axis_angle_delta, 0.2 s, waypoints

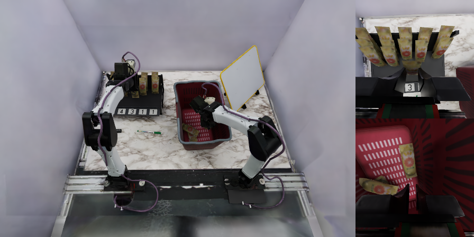R 298 -141 78, 45 -22 -87, -12 -98 19, 16. L 502 275 170, 76 -8 -65, -7 -100 5, 31. Camera -170 39 957, 50 -1 -87, -1 -100 0

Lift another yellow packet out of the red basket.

right position: 0.5 -0.4 -1.0; rotation: -0.47 -0.61 -0.64 3.5; gripper: 0.7
left position: 1.1 1.4 -0.8; rotation: 0.75 0.29 0.60 3.6; gripper: 2.6
